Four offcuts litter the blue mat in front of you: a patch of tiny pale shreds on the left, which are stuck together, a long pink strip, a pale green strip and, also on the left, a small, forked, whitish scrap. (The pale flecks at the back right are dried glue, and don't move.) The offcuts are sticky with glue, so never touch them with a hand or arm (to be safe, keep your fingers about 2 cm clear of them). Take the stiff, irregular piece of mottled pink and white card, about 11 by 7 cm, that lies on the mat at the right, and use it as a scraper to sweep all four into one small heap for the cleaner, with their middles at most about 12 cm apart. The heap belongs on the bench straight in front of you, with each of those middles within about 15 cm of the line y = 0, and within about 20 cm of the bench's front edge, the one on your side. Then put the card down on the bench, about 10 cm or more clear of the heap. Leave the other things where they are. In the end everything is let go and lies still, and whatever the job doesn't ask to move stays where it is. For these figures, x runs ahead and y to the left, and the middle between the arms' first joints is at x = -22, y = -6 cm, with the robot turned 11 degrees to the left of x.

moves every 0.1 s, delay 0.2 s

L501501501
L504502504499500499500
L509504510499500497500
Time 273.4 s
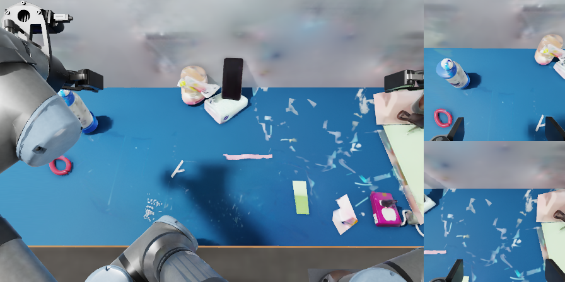C560 R596625353501588548600499500088 L425623351498588548600501503088

L515508517498500495500
L522512524497499493500
L530515531495499491500
L540520538494499489500
L551525543492498488500
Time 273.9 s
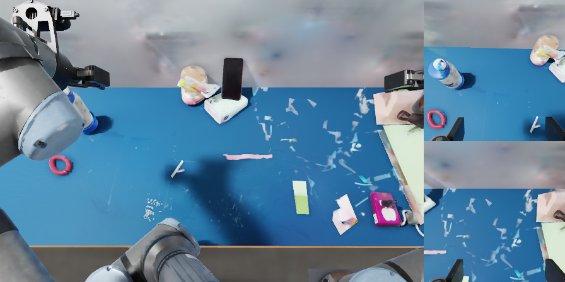C560 R596625353501588548600499500088 L428625355501588547600497503088

L564531548490498488500
L577537550488498488500
L591543550487497488500
L605549547486497489500
L619555542485497491500
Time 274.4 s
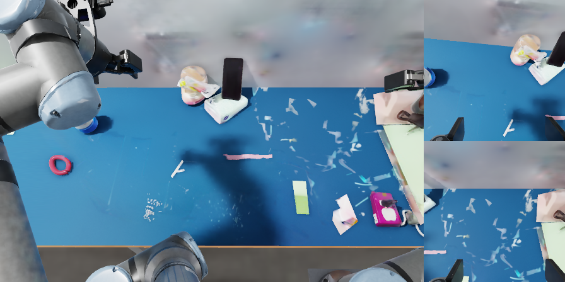C560 R596625353501588548600499500088 L445633367511592539599486505088

L596544530488497494500
L606549523487497495500
L617555515487497497500
L595544509489497498500
L611553501488497499500
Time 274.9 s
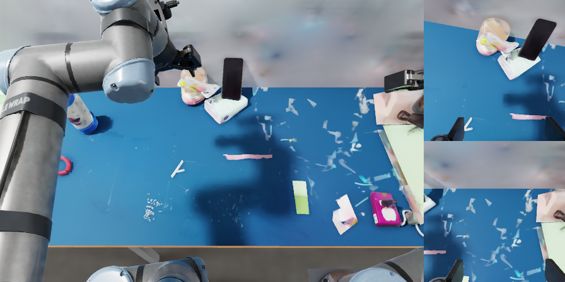C560 R596625353501588548600499500088 L476647377518595525597478511088

L624560490488497500500
L601549489490497500500
L615558478490497502500
L625565465490496503500
L601553469492497503500
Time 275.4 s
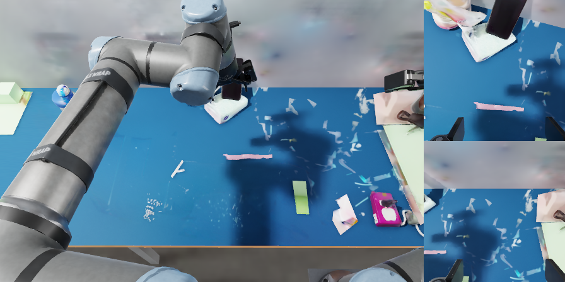C560 R596625353501588548600499500088 L509663376519597514596479517088

L612561455492497504500
L582545464494498503500
L593555450494497504500
L601563435494497506500
L582552445495497505500
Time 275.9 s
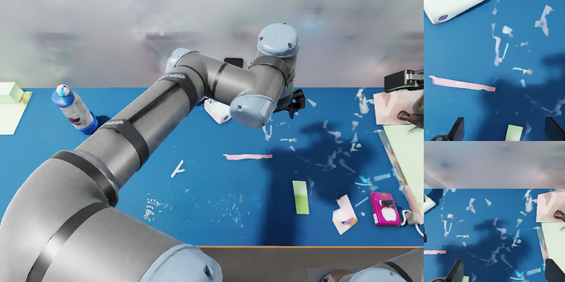C560 R596625353501588548600499500088 L543681364515599505596485522088

L588559431496497506500
L588563421496497506500
L569550435497498505500
L569554426498498505500
L565555421498498506500
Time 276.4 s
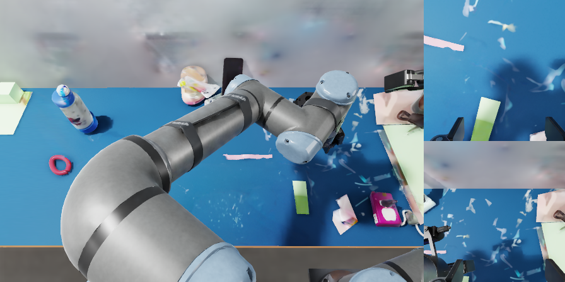C560 R596625353501588548600499500088 L566697345509600501596491525088

L563557415499498506500
L557556415499497506500
L548551421500498505500
L537542434500498504500
L526531451500499503500
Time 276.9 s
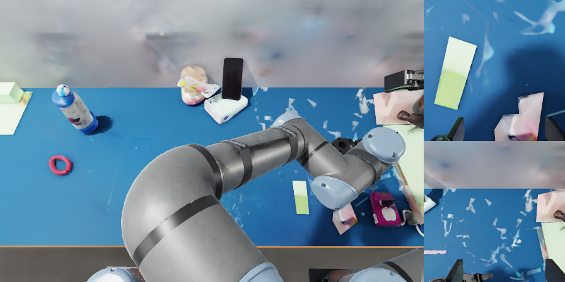C560 R596625353501588548600499500088 L585713321503600499596497528088

L517520468
L510511482
L505506491
L503503496
L501502498
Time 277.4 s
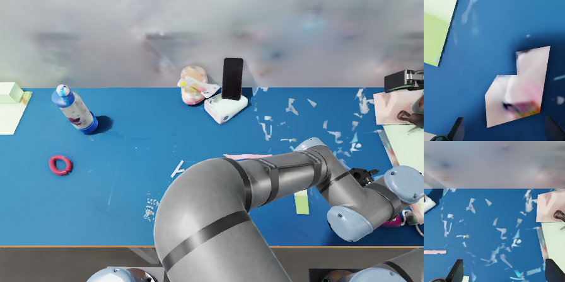C560 R596625353501588548600499500088 L592722307500600499596500529088

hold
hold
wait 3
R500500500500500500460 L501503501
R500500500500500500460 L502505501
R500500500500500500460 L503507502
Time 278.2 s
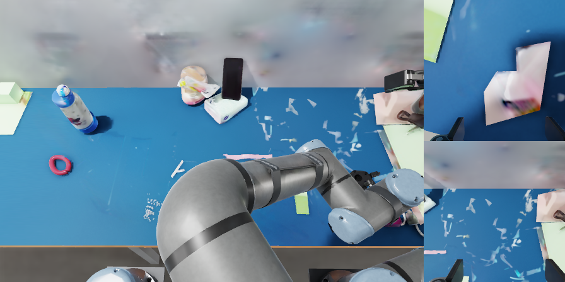C560 R596625353501588548600499500088 L593723306500600499596500529088

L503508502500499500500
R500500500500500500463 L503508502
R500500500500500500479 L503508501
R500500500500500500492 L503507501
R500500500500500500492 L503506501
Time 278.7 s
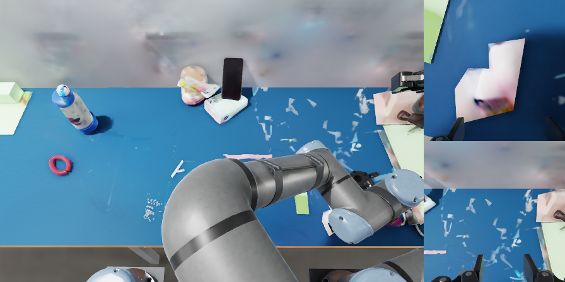C560 R596625353501588548600499500048 L593725306500600499596500529088

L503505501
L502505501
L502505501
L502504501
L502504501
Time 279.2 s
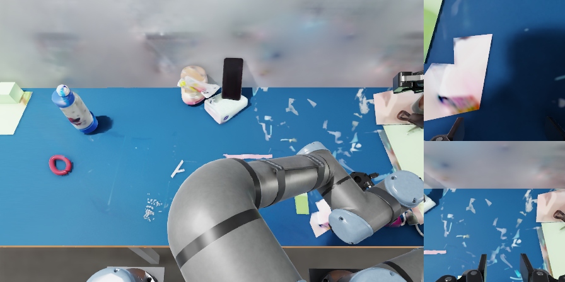C560 R596625353501588548600499500040 L594727306500600499596500530088

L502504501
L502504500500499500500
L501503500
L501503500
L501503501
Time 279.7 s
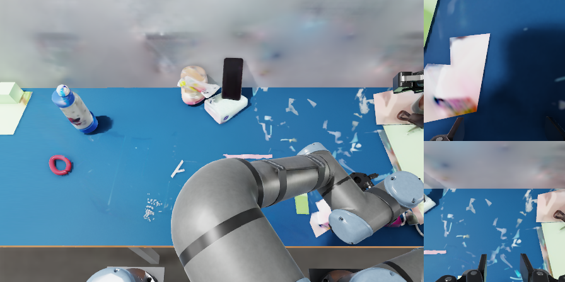C560 R596625353501588548600499500040 L595728307500600499595500530088

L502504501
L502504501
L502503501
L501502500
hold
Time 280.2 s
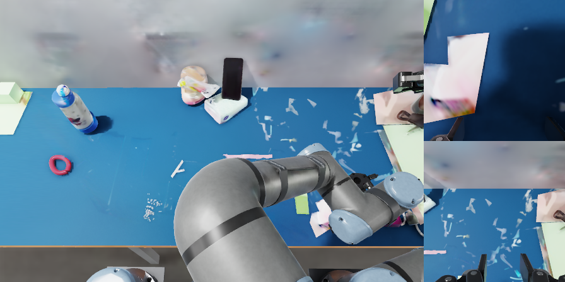C560 R596625353501588548600499500040 L595729307500600499595500530088

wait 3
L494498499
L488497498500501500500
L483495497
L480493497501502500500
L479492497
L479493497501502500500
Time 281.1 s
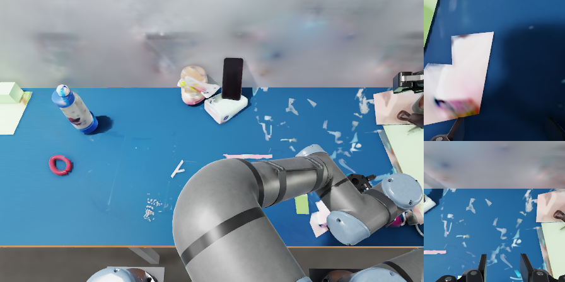C560 R596625353501588548600499500040 L593730306500600499595501530088

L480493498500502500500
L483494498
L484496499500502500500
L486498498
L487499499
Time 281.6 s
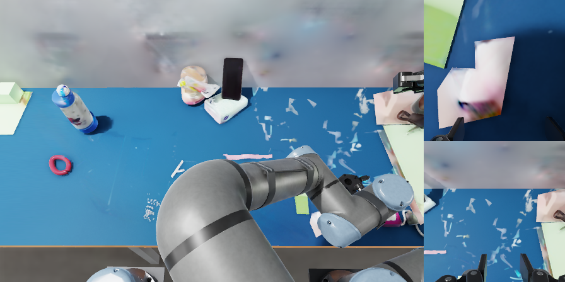C560 R596625353501588548600499500040 L587728305499600500596501528088

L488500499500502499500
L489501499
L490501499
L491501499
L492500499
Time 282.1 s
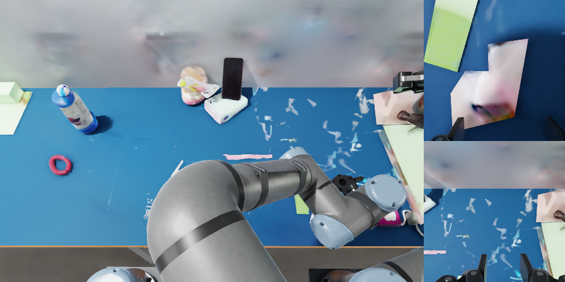C560 R596625353501588548600499500040 L584728305500600500596500526088

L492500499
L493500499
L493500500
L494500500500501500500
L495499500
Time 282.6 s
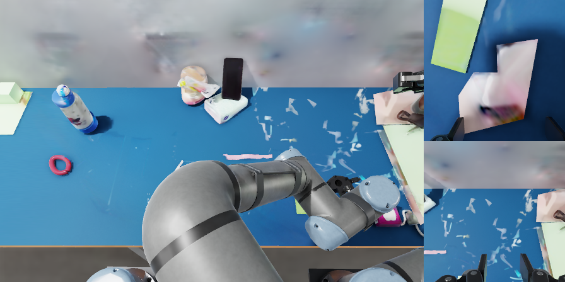C560 R596625353501588548600499500040 L581729304500600500597500526088

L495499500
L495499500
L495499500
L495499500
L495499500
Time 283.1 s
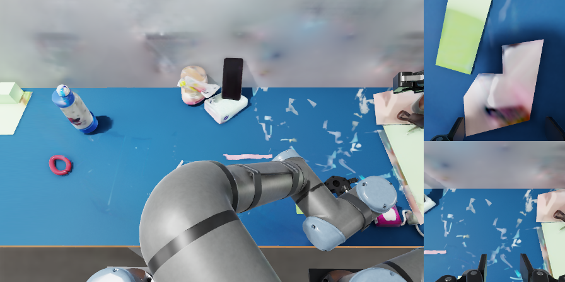C560 R596625353501588548600499500040 L580729304500600500597500525088

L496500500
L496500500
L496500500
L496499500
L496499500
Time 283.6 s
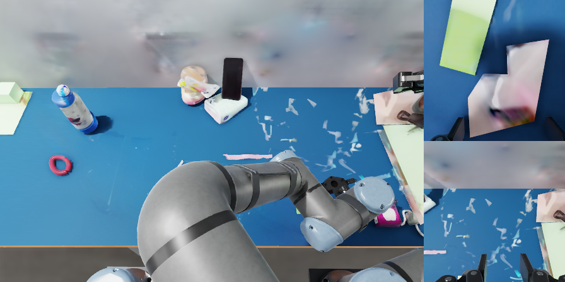C560 R596625353501588548600499500040 L579730304500600500597500525088

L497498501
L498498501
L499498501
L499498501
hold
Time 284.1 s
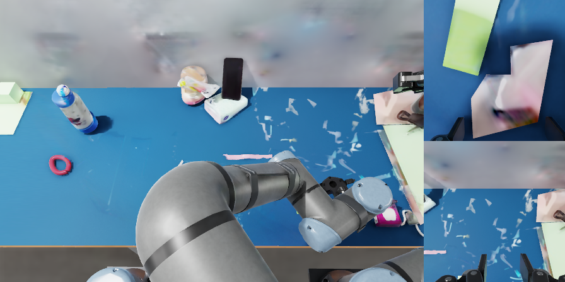C560 R596625353501588548600499500040 L578730304500600500597500525088

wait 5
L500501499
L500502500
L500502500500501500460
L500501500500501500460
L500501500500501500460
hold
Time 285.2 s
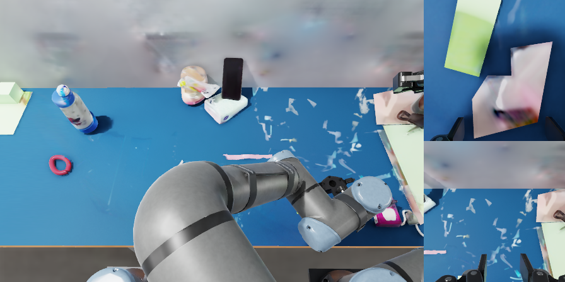C560 R596625353501588548600499500040 L578729304500600500597500525088

L500501499500500500460
L500501499500500500460
L500501499500500500460
L500501499500500500460
hold
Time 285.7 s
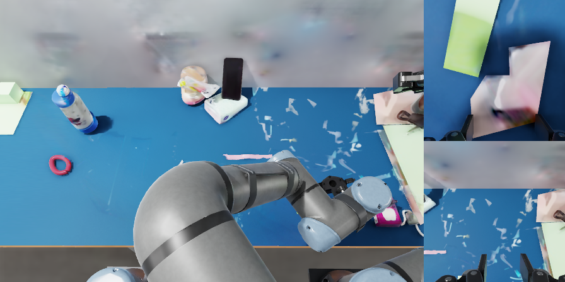C560 R596625353501588548600499500040 L578729304500600500597500524070

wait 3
L500495499
L500489499
L500483499
L500481500
L502483501
L502488501
L502492501
L502494501
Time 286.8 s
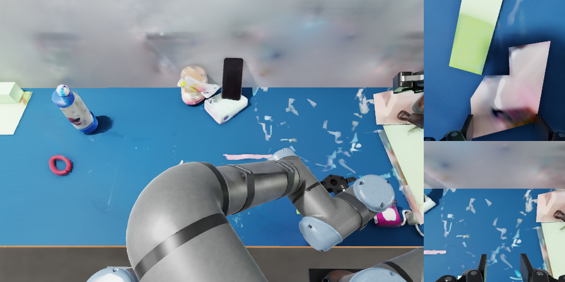C560 R596625353501588548600499500040 L577726304500600500597500524070

L501495501
L501497500
hold
hold
hold
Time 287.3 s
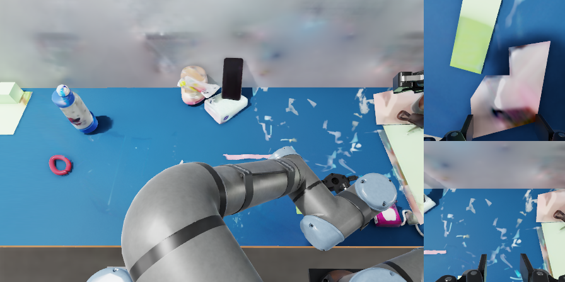C560 R596625353501588548600499500040 L578725304500600500597500524070

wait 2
L499500502499498501490
L497497508498493501490
L493492518495485501490
L487486531492475502490
L481478543489465502490
L475469554486456503490
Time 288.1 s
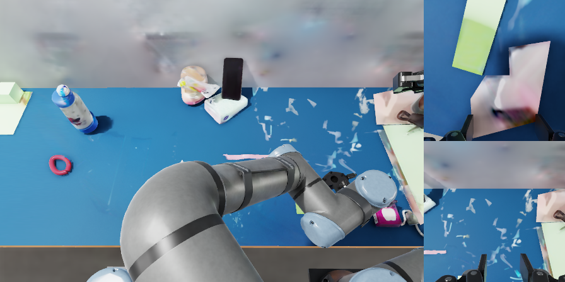C560 R596625353501588548600499500040 L577724306500600498596501529070

L468461563484447504490
L461453569481440505490
L455445572479434507490
L449439573477430508490
L444433572476428509490
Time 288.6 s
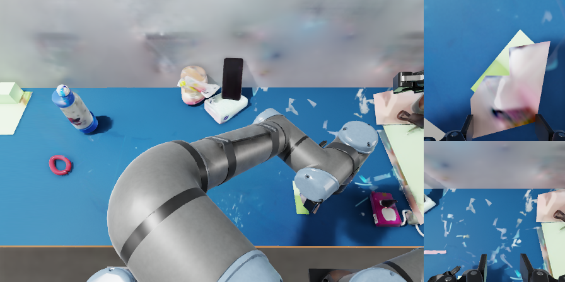C560 R596625353501588548600499500040 L570715322500599483572511568070

L441429570475428509490
L439427566474429509490
L439426560474432509490
L441429553475436509490
L445433546476443508490
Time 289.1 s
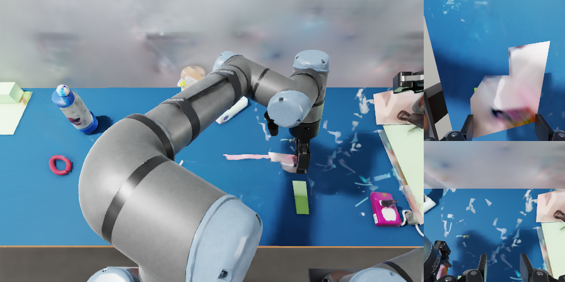C560 R596625353501588548600499500040 L553693346513591461500539592070

L451441538479451507490
L459451530482460506490
L470463522487471504490
L480476514491481502490
L488485508495489501490
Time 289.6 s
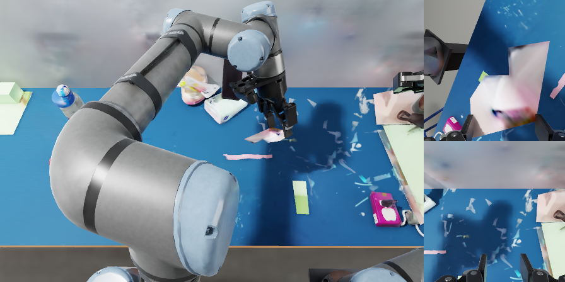C560 R596625353501588548600499500040 L539675358529584453451555568070

L494492504497494501490
L497496502499497500490
L498498501
L499498501
hold
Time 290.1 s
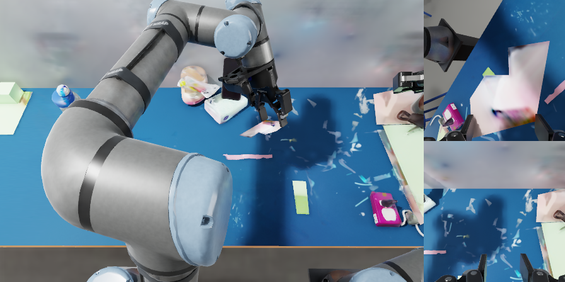C560 R596625353501588548600499500040 L536672360532582452445557561070

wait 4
R498502500500499499500
R494506499499496497500
R487514498498492493500
R479523496497487489500
R471531495497481484500
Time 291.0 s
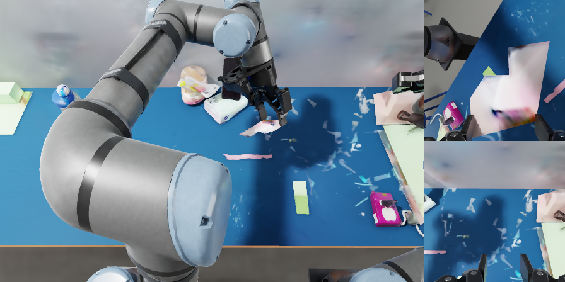C560 R595625353501588548600498501040 L536672361532582453445557561070

R463539493497475479500
R456544492497470475500
R451548490498465471500
R447549489500460467500
R444549489503456465500
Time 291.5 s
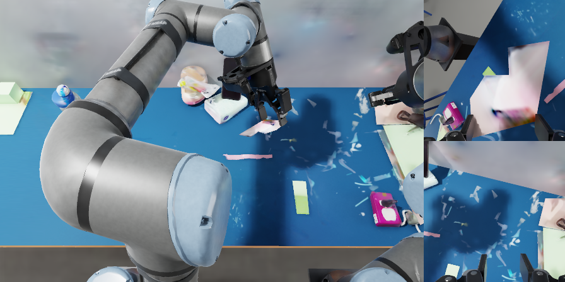C560 R585636352508589545595479525040 L536672361532582453445557561070

R441547489506453463500
R437544490509451462500
R434540490512450462500
R431535490515449463500
R429530488517449465500
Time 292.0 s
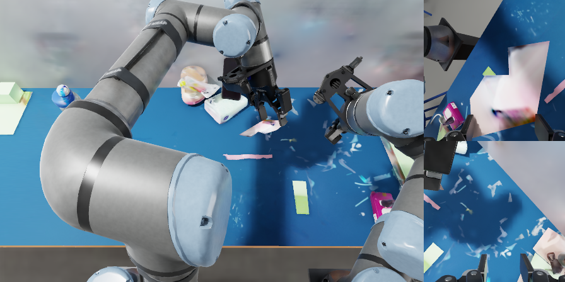C560 R567650349517582554559448561040 L536672361532582453445557561070

R427525486519451467500
R428520484520453470500
R430516482520456474500
R435513481519460478500
R442510481518466482500
